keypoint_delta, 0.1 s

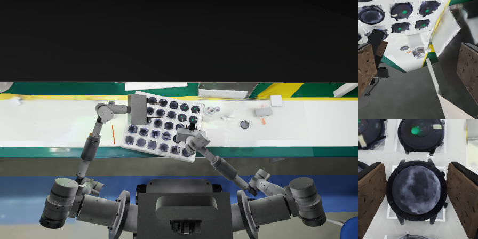R 89 1291 390, 8 81 57, 99 1 -14, 47. L -92 1176 453, 82 54 18, -1 -31 95, 64. Camera 1369, 2 95 32, 100 -2 0

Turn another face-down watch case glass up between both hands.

R502506499511500499486500502 L500500500500501496500499504
